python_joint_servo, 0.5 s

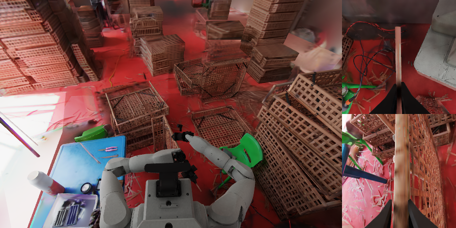R joints -49 -41 61 94 -109 -33 -28, 683 -45 365, 50 56 -66, 27 -82 -50, 19. L joints 59 24 -77 -118 12 18 74, 260 -167 447, -51 -45 -73, -44 87 -23, 6. Camera -121 -9 1486, 69 -2 -72, -3 -100 -1
right.servo_j([-0.853, -0.721, 1.070, 1.641, -1.894, -0.577, -0.484])
right.gripper.move(0.019)
left.servo_j([1.023, 0.428, -1.339, -2.063, 0.212, 0.308, 1.290])
left.gripper.move(0.006)

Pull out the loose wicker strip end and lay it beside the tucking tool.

right.servo_j([-0.857, -0.717, 1.072, 1.640, -1.894, -0.577, -0.476])
right.gripper.move(0.058)
left.servo_j([1.022, 0.485, -1.324, -2.094, 0.223, 0.321, 1.294])
left.gripper.move(0.000)
